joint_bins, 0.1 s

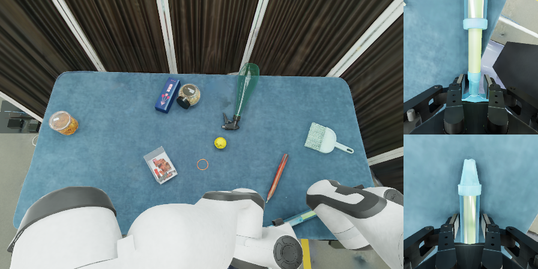R joints -6 11 -24 -158 19 167 -29, 311 -467 22, -1 0 -100, -90 -43 1, 36. L joints -26 28 -37 -135 37 153 -75, 188 -208 22, 0 1 -100, -90 -43 0, 30. Camera 243 -11 870, 35 2 -94, 10 -100 1

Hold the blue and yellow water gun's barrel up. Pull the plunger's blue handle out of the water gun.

128 128 128 128 129 128 127 97 128 128 128 128 128 128 128 81
